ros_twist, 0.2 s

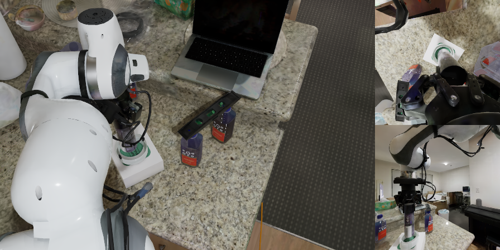R 476 200 247, 0 -1 -100, 28 96 -1, 51. Camera -10 -130 1034, 54 16 -83, 29 -96 0

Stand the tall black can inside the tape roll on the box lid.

twist: {linear: {x: 0.030, y: -0.002, z: -0.020}, angular: {x: 0.00, y: 0.00, z: 0.00}}
gripper: {position: 0.011}
